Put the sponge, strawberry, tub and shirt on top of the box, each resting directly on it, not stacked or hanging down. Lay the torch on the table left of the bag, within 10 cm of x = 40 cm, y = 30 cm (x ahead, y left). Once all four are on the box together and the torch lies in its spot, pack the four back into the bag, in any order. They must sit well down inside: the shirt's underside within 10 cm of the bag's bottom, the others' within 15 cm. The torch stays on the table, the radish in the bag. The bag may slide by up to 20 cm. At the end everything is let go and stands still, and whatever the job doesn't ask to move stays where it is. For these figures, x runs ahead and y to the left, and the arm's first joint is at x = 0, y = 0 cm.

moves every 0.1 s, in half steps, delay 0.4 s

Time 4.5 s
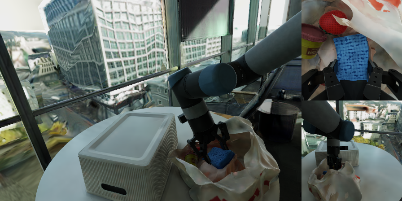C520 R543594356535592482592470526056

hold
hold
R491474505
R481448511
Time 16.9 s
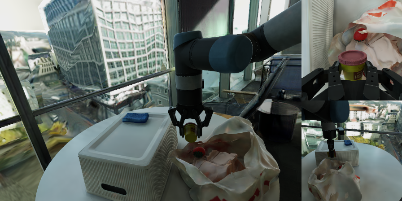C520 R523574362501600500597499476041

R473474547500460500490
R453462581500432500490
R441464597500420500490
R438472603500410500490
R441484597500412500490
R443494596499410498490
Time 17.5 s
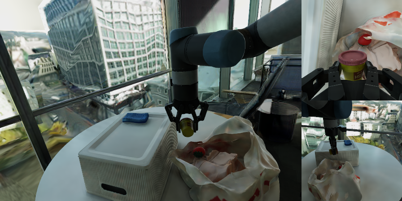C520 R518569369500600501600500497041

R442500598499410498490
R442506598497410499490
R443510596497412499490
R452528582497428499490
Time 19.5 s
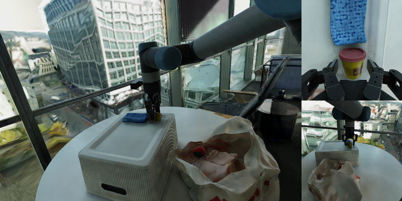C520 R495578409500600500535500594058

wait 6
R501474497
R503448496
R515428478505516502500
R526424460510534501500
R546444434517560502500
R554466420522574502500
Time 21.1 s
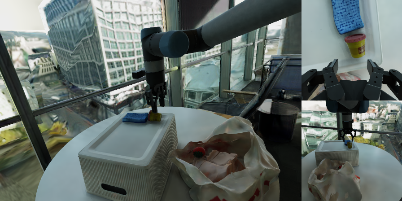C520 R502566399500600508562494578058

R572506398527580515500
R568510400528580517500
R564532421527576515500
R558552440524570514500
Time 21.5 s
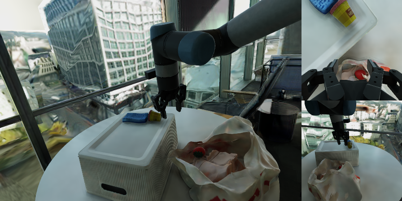C520 R514565382505598521593488535058

R545580477516548512500
R532592500511526508500
R517580518505510504500
R511560517503506501500
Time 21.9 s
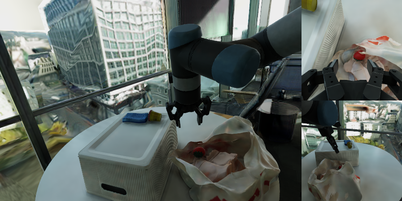C520 R526571368509594533599495486058

R505528509
R503514501
hold
hold
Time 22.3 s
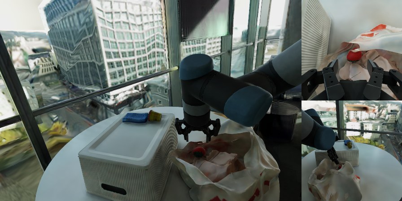C520 R530585369510593537596500474058

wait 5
R507516505
R512536509
R514556517
R511562519
R508554518
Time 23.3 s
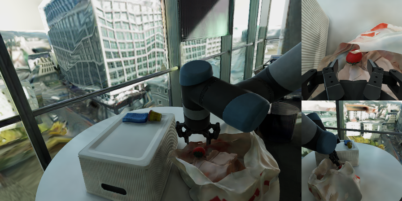C520 R530587370511592537596500473058

R508544514
R505536513
R504534511
R504522507
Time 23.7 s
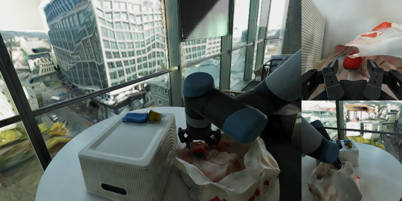C520 R532597373511592537596500473058

R502510503
R502504499498502501460
R500504500498502501460
R500504500500500500460
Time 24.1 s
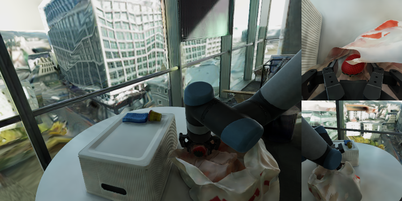C520 R533602375510592537596500473058

R500502500500500500460
R500502500500500500460
R502502499498500501460
R500500500500500500461
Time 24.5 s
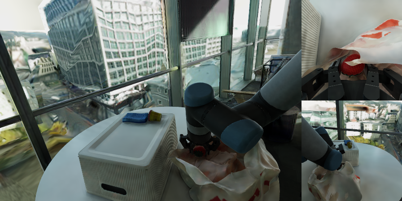C520 R533603375510592537596500473040

hold
hold
hold
hold
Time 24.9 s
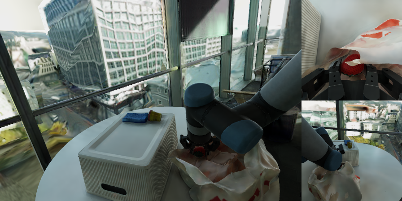C520 R533603375510593536596500473040

R498476492
R495454482
R491416468
R488394461
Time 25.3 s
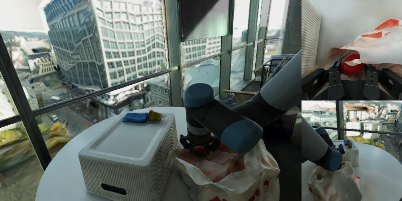C520 R533603375511592537596500472039

R486384458
R485390460
R490414469
R493434479
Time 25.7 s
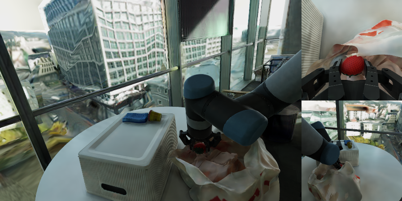C520 R532591370511593536596500472039

R497466490
R496484497
R498496501
R498496501
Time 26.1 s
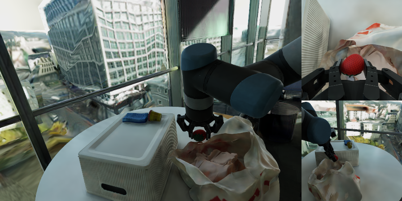C520 R530575364511593536596500472039

R498496501
R498496501
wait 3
R481484515497500502490
R462472530490502503490
R427462554483504507490
R409462567477504508490
R392470581474504510490
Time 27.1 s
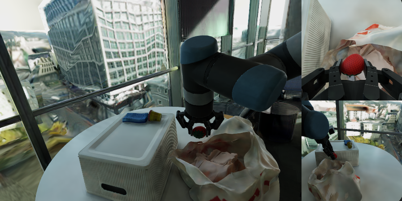C520 R529573364510593536596500472039

R389480584469506510490
R386496586468508509490
R386504586468506509490
R405532571474504507490
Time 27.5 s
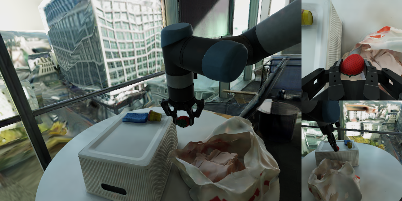C520 R514565375506597524596501471039

R422558557478504505490
R461570529488504502490
R484566513494502501490
R502554499
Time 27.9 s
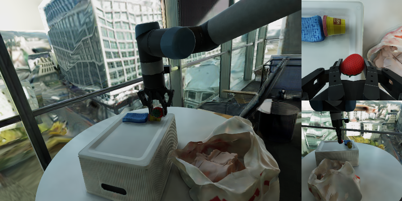C520 R493564391501600506594501467039

R503548501
R502530499
R503518498
R502510499499500498516
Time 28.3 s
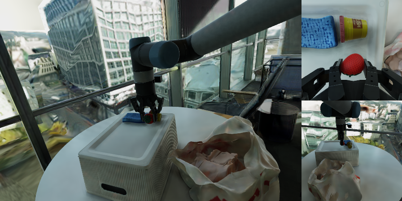C520 R488575394500600501594501466039

R502510499499500498516
R502510499497500499516
R502508499497500499511
R502506499
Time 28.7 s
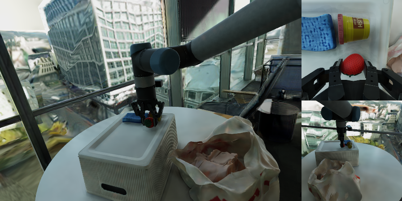C520 R488577394500600501594501465039

hold
hold
hold
hold
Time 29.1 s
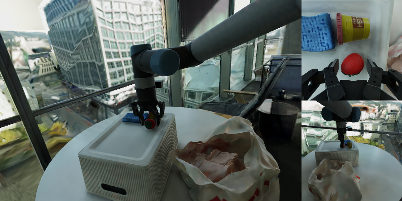C520 R488578394500600501594500465055

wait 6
R500474500
R501450497
R517424481501514502507
R532418464501530502507
R557436438501556502506
R571462422500574500500
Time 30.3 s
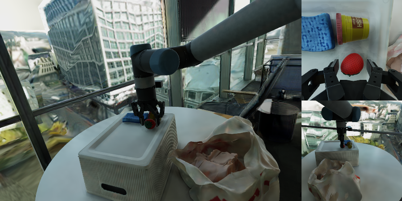C520 R488575394501600500594499465055

R586488407500584500500
R587496406503584501500
R589512405503582501500
R587524406503584501500
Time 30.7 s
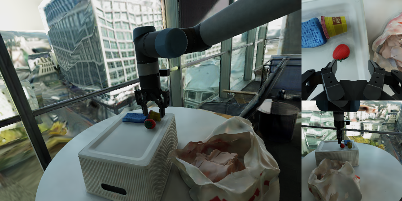C520 R497565385500600500580499439062

R570562424500566500500
R552592446501550502500
R527612474501524502500
R514610488501514502500
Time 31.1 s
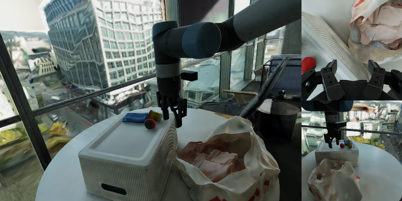C520 R513567367501600500538500407062

R502586499
R502564499500504500500
R502530499
R502514499
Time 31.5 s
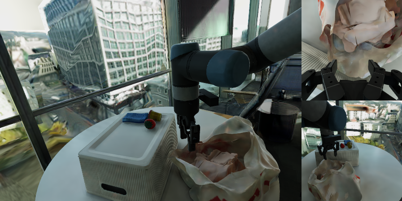C520 R520585361500600500516500401062

R502500499
hold
hold
hold
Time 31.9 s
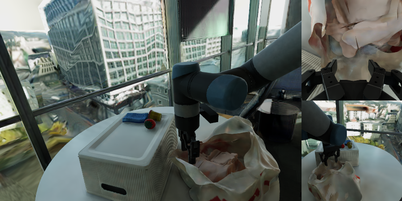C520 R520593361500600500515500401062

R502520503
R504542507
R505570509499502498500
R505578509
R503570505
R503554501
R502540499
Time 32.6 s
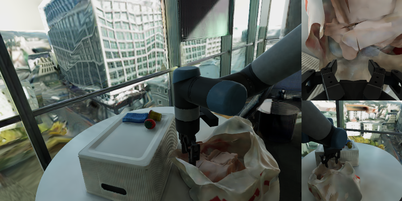C520 R520600362500600501515500401062

R502538499
R500524500
R502512499
R502502499500500500460
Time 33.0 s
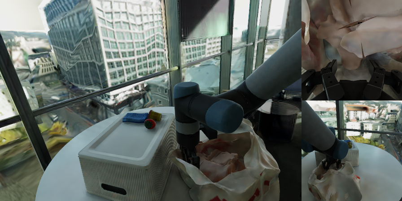C520 R521610362501600500514500401062

R502502499500500500460
R500502500500500500460
R500500500500500500460
R500500500500500500464
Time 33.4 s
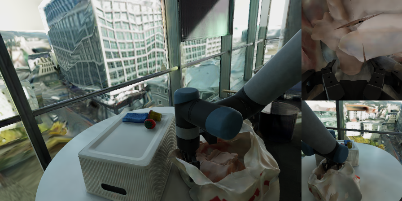C520 R521613362501600500514500401061

R500500500500500500466
R500500500500500500467
R500500500500500500467
hold
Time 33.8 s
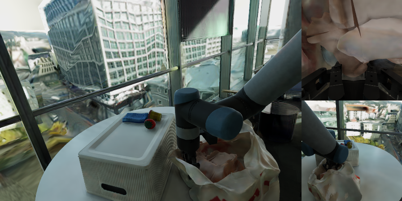C520 R521613362501600500514500401033

hold
hold
hold
R511482491494500490490
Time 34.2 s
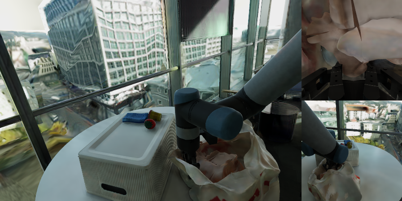C520 R521613362501600500514500401033

R521462484488500479490
R530440479486500471490
R529432477486500471490
R517418481487500473490
R503408485489500476490
R478396494496498489490
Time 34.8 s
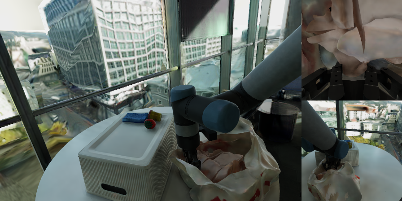C520 R524608360511599494513492401032

R462390498503498501490
R443376504508500514490
R438366507512500521490
R440356511514500524490
